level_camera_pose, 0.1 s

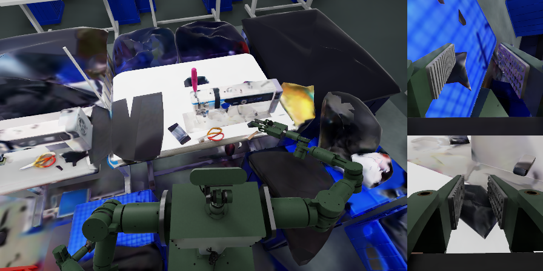R 341 1159 872, -66 37 65, 70 0 72, 26. L -561 1427 296, 35 58 74, 40 -81 44, 48. Camera 1182, 0 83 55, 100 1 0
R585790468434537565570500572026 L360857324535558574540419544048

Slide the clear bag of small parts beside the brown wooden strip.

R592790468433537564569500572026 L360857324535557574540419544050
